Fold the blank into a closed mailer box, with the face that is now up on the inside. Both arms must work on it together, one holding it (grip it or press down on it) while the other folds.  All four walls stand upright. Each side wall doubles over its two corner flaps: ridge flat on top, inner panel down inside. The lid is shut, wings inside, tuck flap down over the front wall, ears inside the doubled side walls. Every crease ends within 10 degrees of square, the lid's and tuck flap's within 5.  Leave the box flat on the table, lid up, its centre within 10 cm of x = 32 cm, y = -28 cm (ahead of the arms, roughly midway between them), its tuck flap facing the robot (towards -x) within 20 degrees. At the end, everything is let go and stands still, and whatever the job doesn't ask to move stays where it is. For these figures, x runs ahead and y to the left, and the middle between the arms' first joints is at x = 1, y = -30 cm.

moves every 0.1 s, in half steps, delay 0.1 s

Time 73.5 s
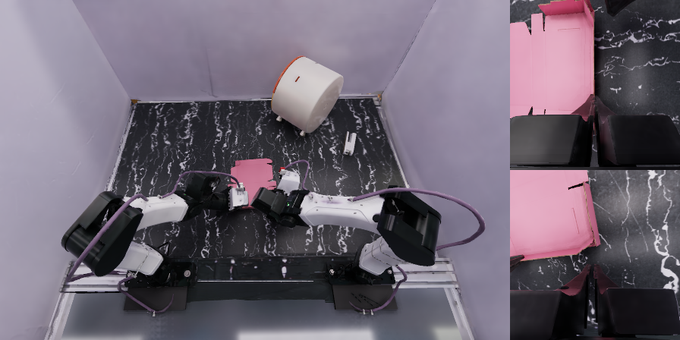C560 R516706330502581558599505490001 L487709332581557513505515401001

R492490513498468475500
R490494514498478487500
R491494511499488496500
R488496515501492502500
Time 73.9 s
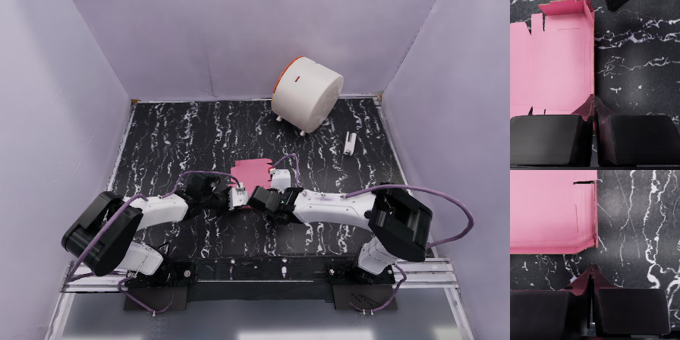C560 R516707330504582557600493502000 L487709332581557513505515401001

R488498518501496504500
R486498519502498506500
R484496516503498508500
R484492516503500508500
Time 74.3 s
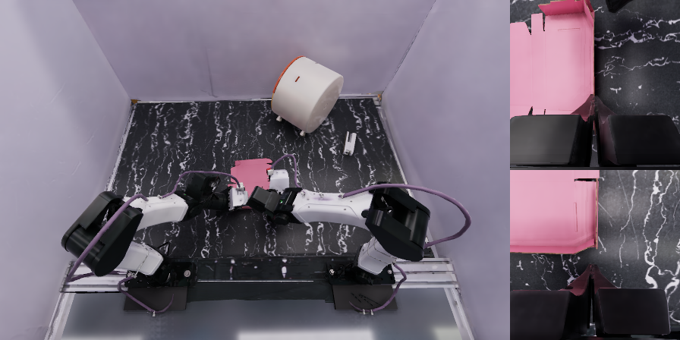C560 R516707330504582557599491505000 L487709332581557513506514401002

R486490514503500508500
R488492515503500508500
R488492515503500508500
R487492513503500508500
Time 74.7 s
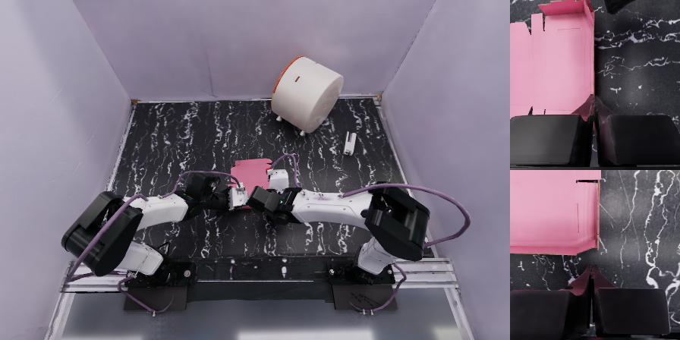C560 R516707331504582557600492505000 L487709332581557513506514401001

R489492509502500506500
R492494506
R494494502
R495494503
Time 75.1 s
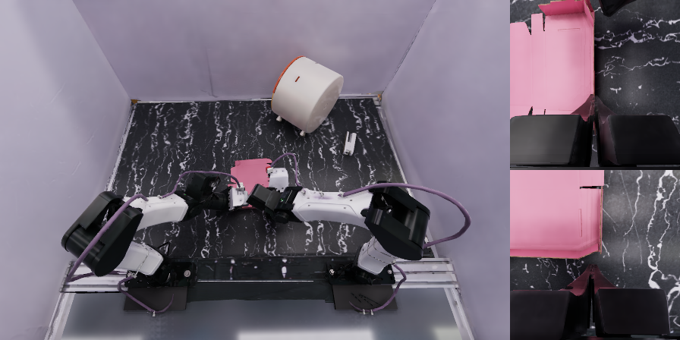C560 R515707332502582557600494505000 L487709332581557513506514401001

R497494502
R497494502
R497494502
R497494502
R497494502
R498496501
hold
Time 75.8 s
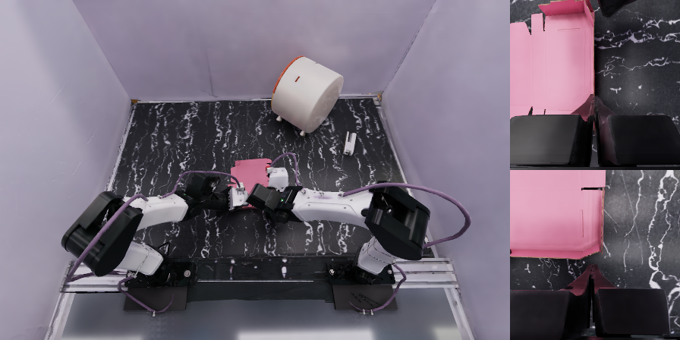C560 R514707332502582557600495505000 L487709332581557513506514401002

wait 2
R500498507
R498498516498504501500
R497498521
R494500523498504501500
R498508516
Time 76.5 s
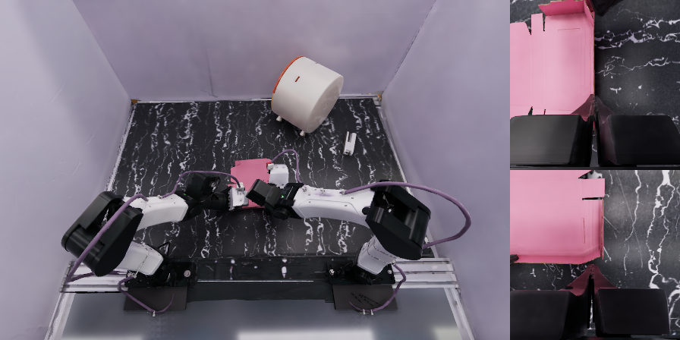C560 R514705336501581558600497502000 L487709332581557513506514401001

R499514513495500496500
R501518512495498496500
R499518513497498495500
R498516511
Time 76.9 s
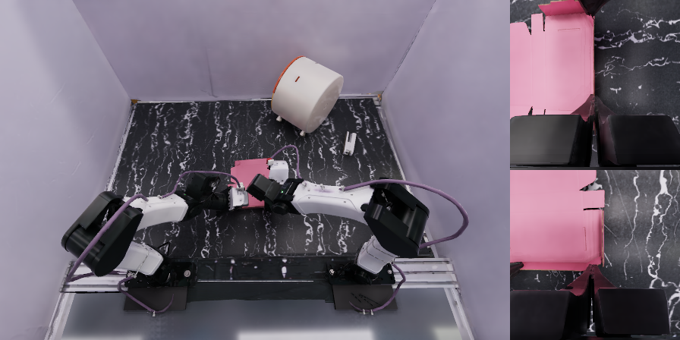C560 R514705338501582558600497502000 L487709332581557513506514401002

R494514509
R491514508
R491514508
R494516506
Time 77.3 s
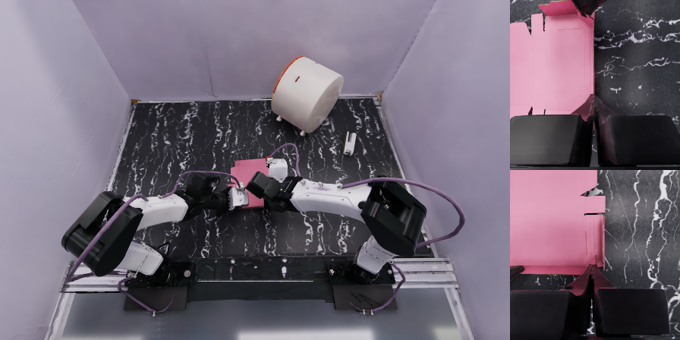C560 R513705339502582558600497502000 L487709332581557513506514401002

R497516502
R498516501
R498516501
R498516501
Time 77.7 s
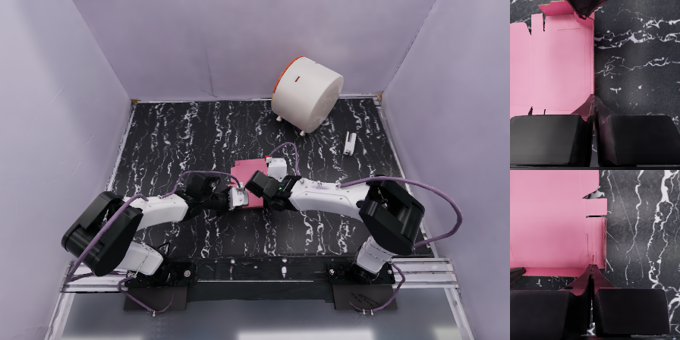C560 R513705340502582558600496502000 L487709332581557513506514401002

R500512500
R499506498
hold
hold
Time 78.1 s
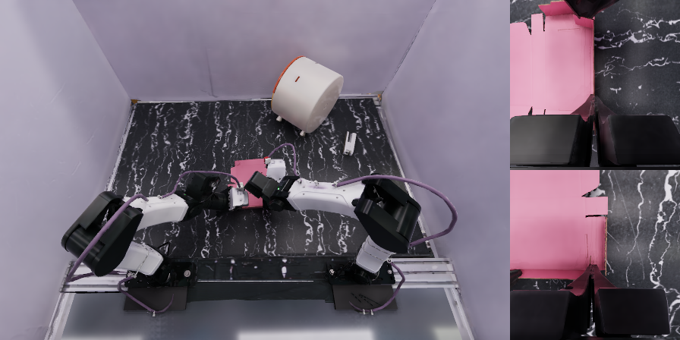C560 R513707340502582557600495503000 L487709332581557513506514401002

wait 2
R498500501
R496500505
R494500506
R494500506498500501500
R498500504
hold
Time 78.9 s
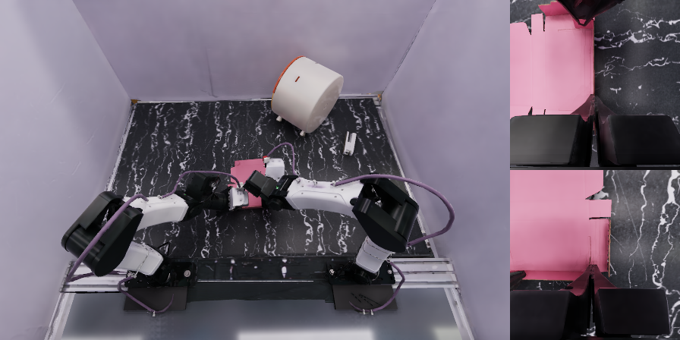C560 R511707341502582557600496503000 L487709332581557513506514401002

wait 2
R507494500
R512486499
R511472498
R508456494
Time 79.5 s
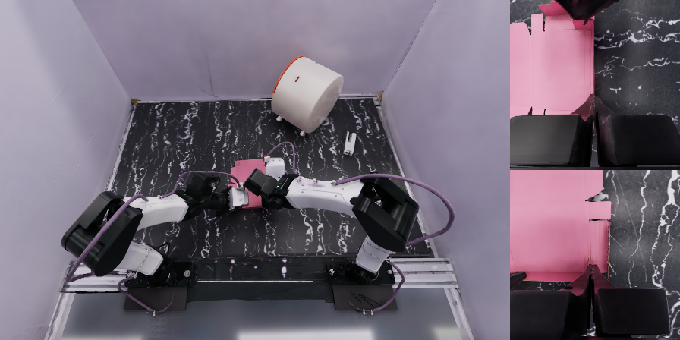C560 R512706341502583556600496502000 L487709332581557513506514401002

R507440493
R506432491
R518444498491498511500
R531462506481498522500
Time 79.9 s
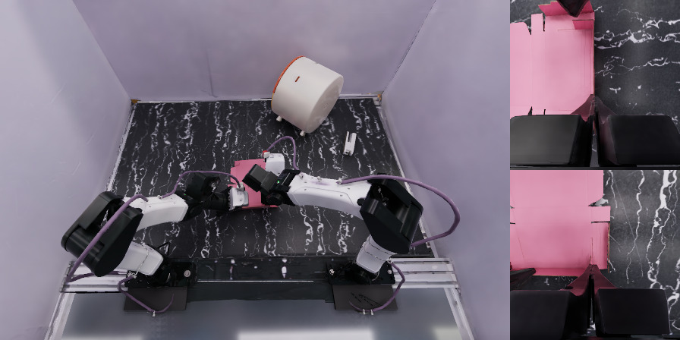C560 R510699342500583556600498503000 L487709332581557513506514401002

R540480514473496532500
R540488514469494537500
R529498504467488541500
R519500499467484544500
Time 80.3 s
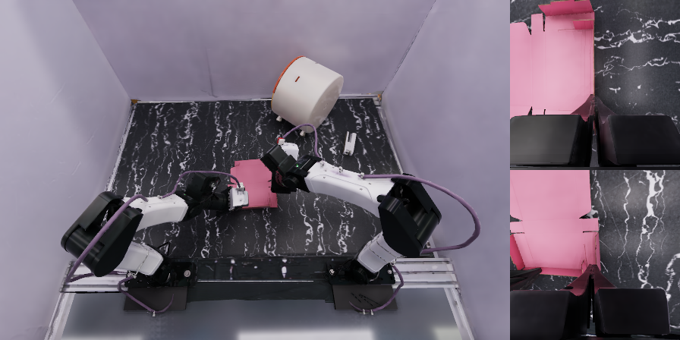C560 R518696348488588546599514498000 L487709332581557513506514401002

R506502501469480547514
R494502502473476549508
R485504503476474550511
R482510502476472550500
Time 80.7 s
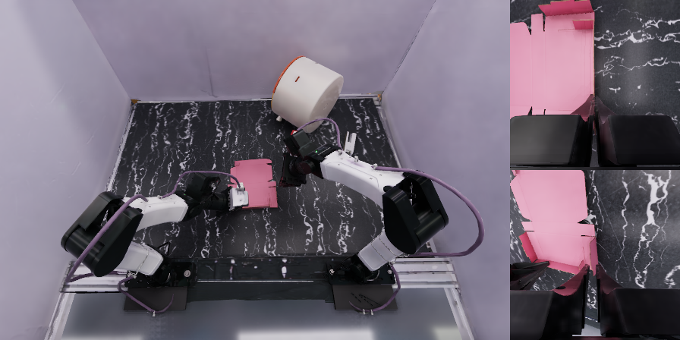C560 R521695353468588534594535499009 L487709332581557513506514401002

R483516504474472551510
R483512507475474553507
R479502512478474553510
R475492517482474555506
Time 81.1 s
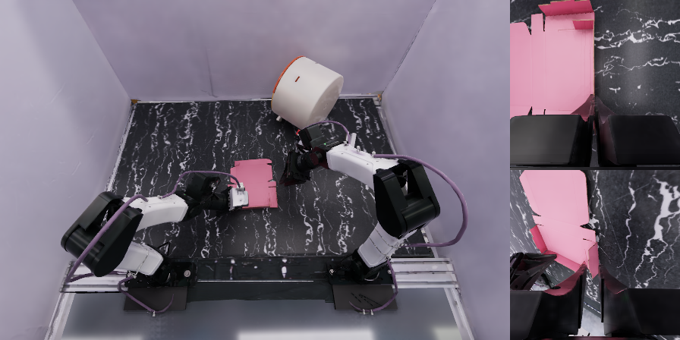C560 R523701356448584518585553498020 L487709332581557513506514401002

R473484521483474557510
R477482520483474557507
R478496507487478545505
R480506492492484532500
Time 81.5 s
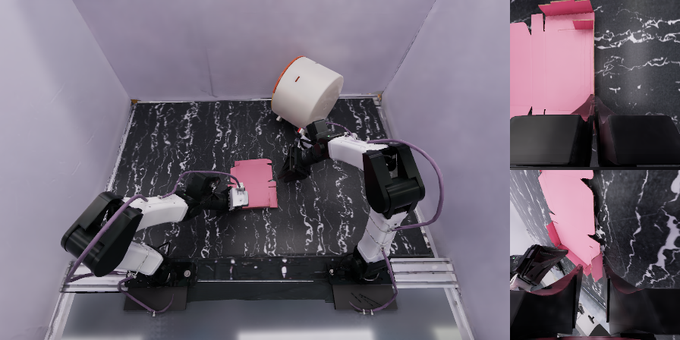C560 R522702362430571507571570498030 L487709332581557513506514401002

R479510480497488521500
R482504481499490517500
R486512478498492511500
R488520474494492509500
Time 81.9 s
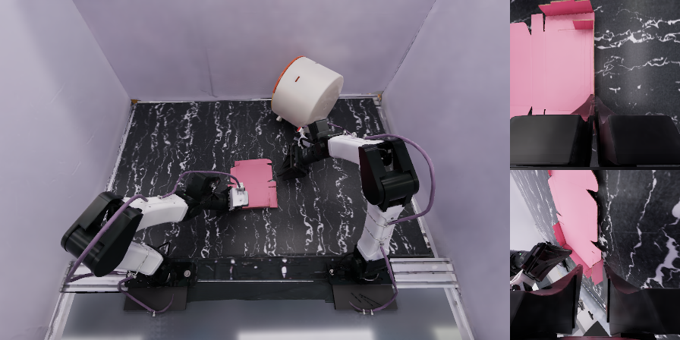C560 R521703363426567507567574500030 L487709332581557513506514401002

R490524471493494507500
R490526471493494507500
R489524469493494507500
R488522472494494509500
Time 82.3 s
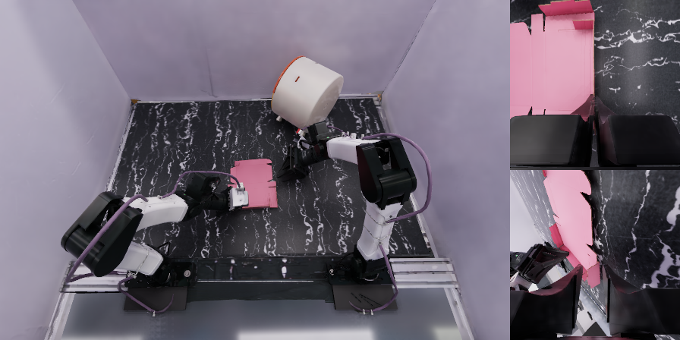C560 R521706363426567506567574500030 L487709332581557513506514401002

R488516472494494509500
R488510472493494507500
R488506472493494507500
R488504472493494507500
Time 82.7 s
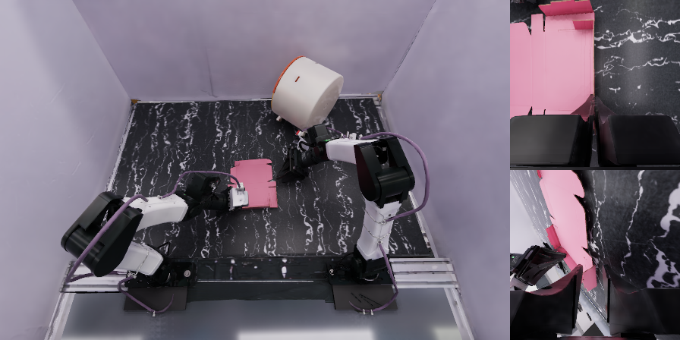C560 R521708363426567507567574501030 L487709332581557513506514401002

R488504472493494507500
R490504471493494507500
R489504473492494506500
R492500481493496504500
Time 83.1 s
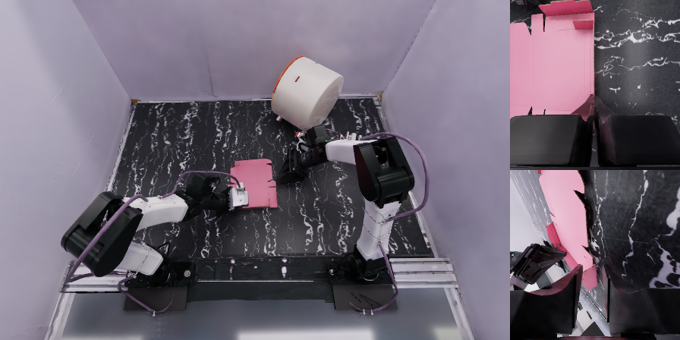C560 R520709361425565504566576500030 L487709332581557513506514401002

R496498491
R499498496
hold
hold
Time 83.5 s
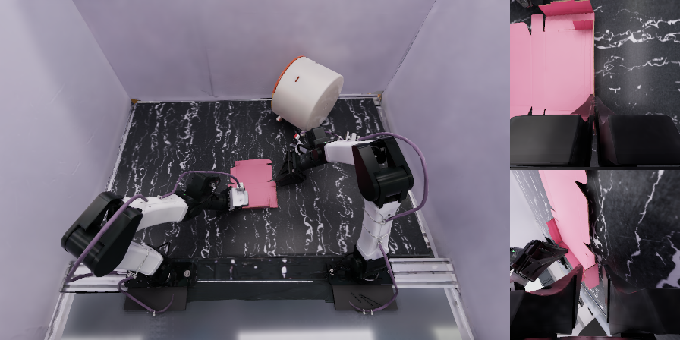C560 R519708360423564502564577500030 L487709332581557513506514401002

hold
R489502498
R474504498
R462504497
R455506501
R468498507
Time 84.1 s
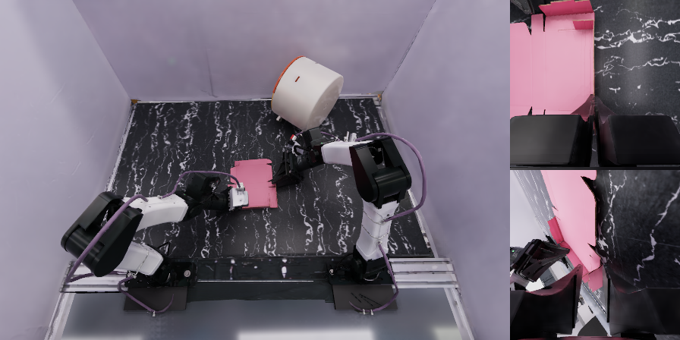C560 R515708358423564500564577501030 L487709332581557513506514401002

R482492512503506498500
R492486517505506497500
R492482517505506497500
R491482518508504483500
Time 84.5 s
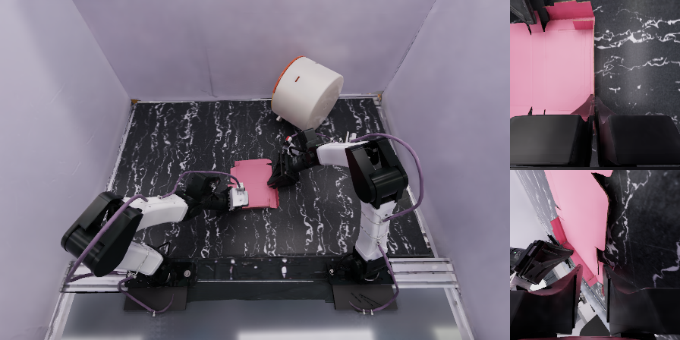C560 R512708357423563499563577499030 L487709332581557513506514401002

R488484518509504467500
R488482518509504456500
R491482518509504448500
R501484519508506444500
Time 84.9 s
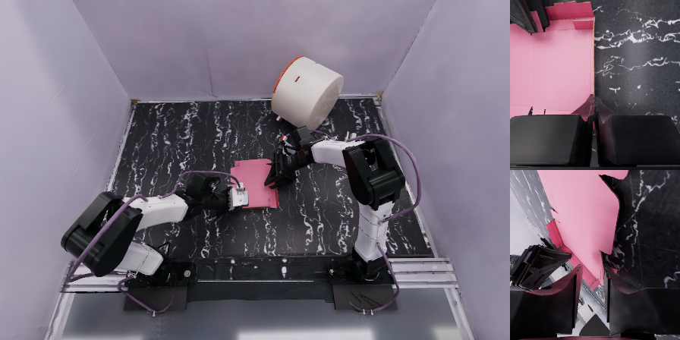C560 R509708357432573498573568502030 L487709332581557513506514401002

R508488519509508441500
R513494516508508440500
R515500512505508439500
R517508511504508437500
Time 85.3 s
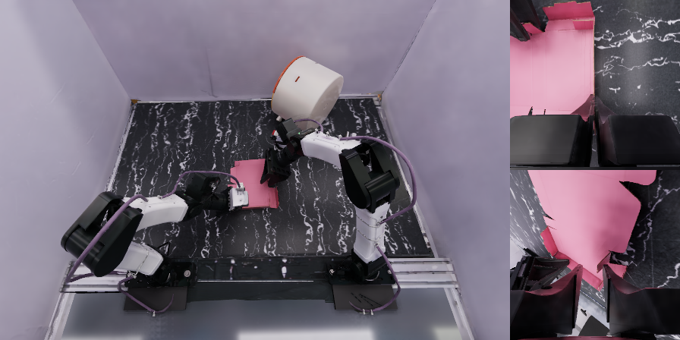C560 R506705358451587501587549505030 L487709332581557513506514401002

R520512508503510436500
R522510507503510436500
R522506507504510435500
R523504509506508436500
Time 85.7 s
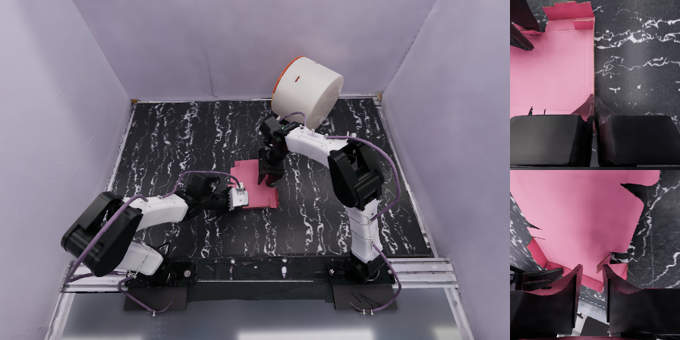C560 R504707358473596501596526506030 L487709332581557513506514401002

R526502507507508435500
R531500506506508448500
R535496506506508462500
R536492507505508475500
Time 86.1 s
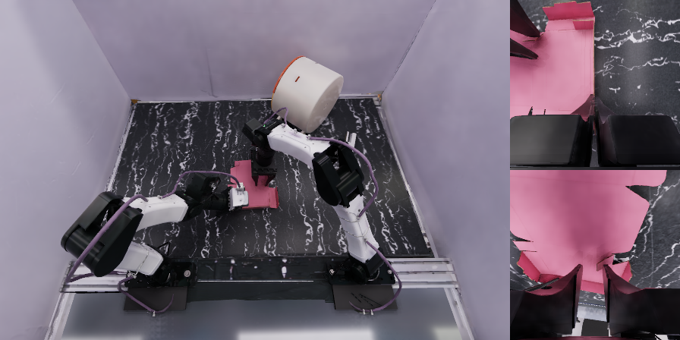C560 R504709358494600501600506506030 L487709332581557513506514401002

R531490513507508481500
R523490516508508487500
R519490518509506489500
R514490517508506490500
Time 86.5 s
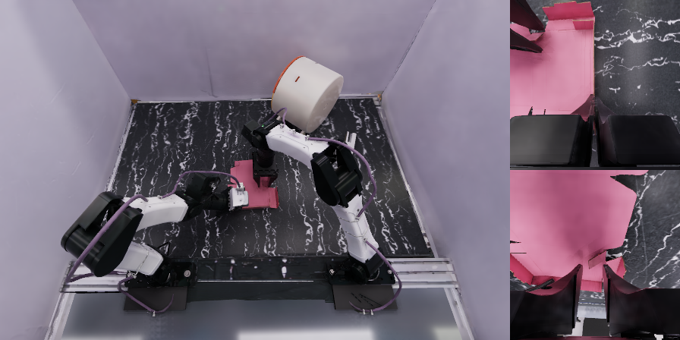C560 R506708358499600501600501505030 L487709332581557513506514401002

R510490515506504494500
R507494510
R506502501
R503506498
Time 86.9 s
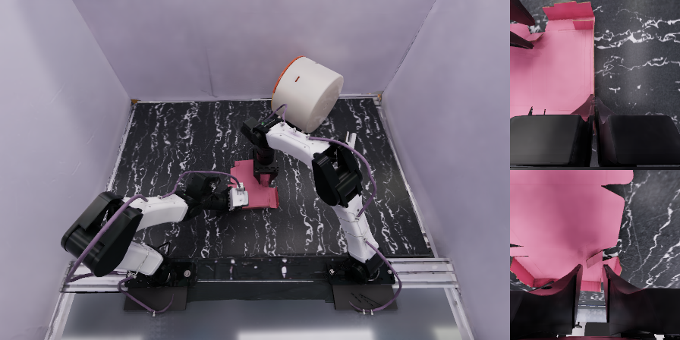C560 R506707360501600505600499503030 L487709332581557513506514401002

R501506497
R501506497
R501506497
R501504497
R501504497
R501502497
